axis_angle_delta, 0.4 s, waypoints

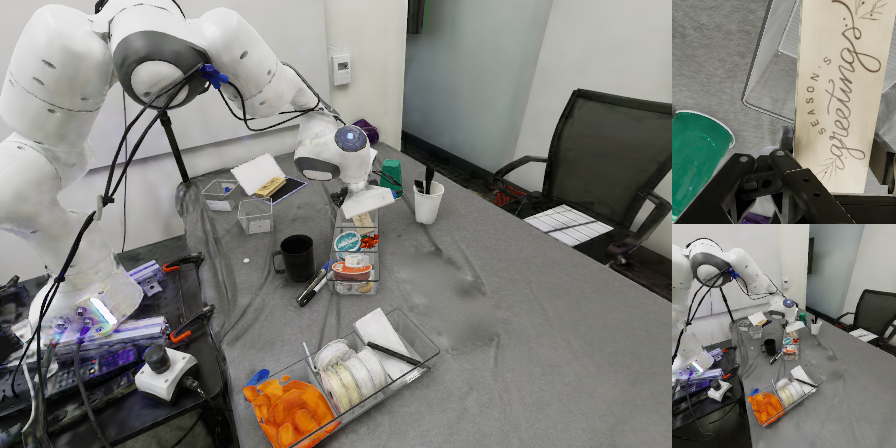R 677 70 73, 29 48 -83, -95 25 -19, 51. Camera 247 -725 626, 34 75 -57, 89 -45 -6

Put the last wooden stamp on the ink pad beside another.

position: -0.2 2.7 9.1; rotation: -0.23 0.46 -0.86 4.4; gripper: 1.1
